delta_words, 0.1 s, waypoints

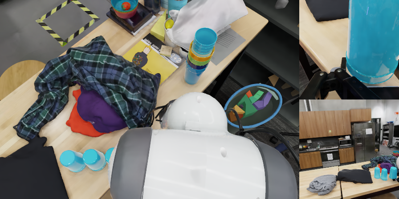R -115 867 130, -90 42 -5, -7 -4 100, 73. Camera 909, 0 92 39, 100 0 0

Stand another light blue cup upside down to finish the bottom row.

R left 8 down 21 away 3 tipnear 2 close 40
